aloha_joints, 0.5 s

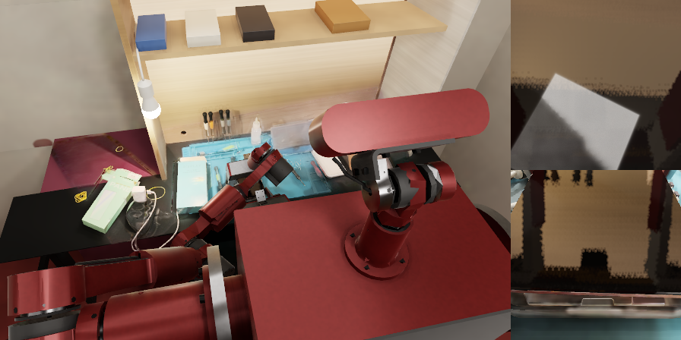R joints 120 -108 -132 -61 -45 47 59, 551 33 23, 92 9 -38, 10 -100 0, 78. L joints -119 -118 136 -56 22 79 -58, 634 40 35, 51 5 -86, 8 -100 0, 76. Camera -185 177 962, 66 -13 -74, -19 -98 0
[-2.085, -2.062, 2.365, -0.984, 0.386, 1.387, -1.014, 0.83, 2.098, -1.892, -2.299, -1.064, -0.794, 0.821, 1.034, 0.84]

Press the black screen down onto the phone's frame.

[-2.072, -2.050, 2.364, -0.999, 0.382, 1.364, -1.017, 0.97, 2.098, -1.892, -2.298, -1.064, -0.795, 0.822, 1.036, 0.78]
